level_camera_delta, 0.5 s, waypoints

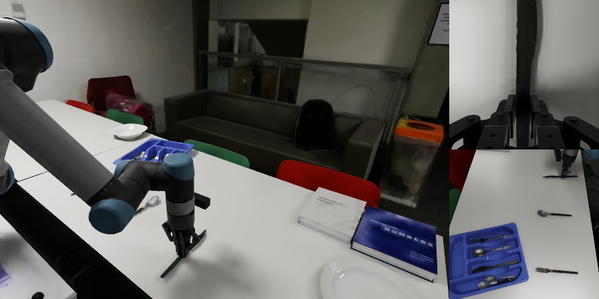R -107 586 561, -1 100 0, 87 1 -50, 13. Camera 616, 1 41 91, 100 -3 0

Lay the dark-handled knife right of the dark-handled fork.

R370474657500505500487
